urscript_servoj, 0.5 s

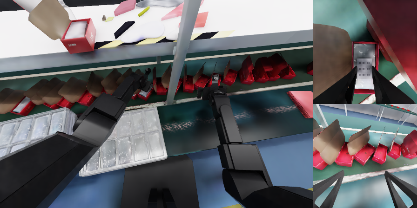R joints -6 9 0 -86 1 -1 34, 612 -287 136, 85 -13 -51, -5 -98 18, 99. L joints 36 -5 -28 48 19 -11 -54, 680 98 59, 38 -20 -90, -47 -88 0, 35. Torso joints 40. Base. Camera 218 25 639, 50 0 -87, 0 -100 0
servoj([-0.1090, 0.1617, -0.0079, -1.5045, 0.0182, -0.0192, 0.5991]) # right
rq_move(2) # right
servoj([0.6228, -0.0937, -0.4973, 0.8389, 0.3232, -0.1841, -0.9398]) # left
rq_move(165) # left
set_torso([0.040])
set_base([0.000, 0.000, 0.0000])

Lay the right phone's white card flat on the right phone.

servoj([0.6244, -0.0906, -0.4993, 0.8217, 0.3199, -0.1863, -0.9231]) # left
rq_move(126) # left
set_base([0.000, 0.000, 0.0004])
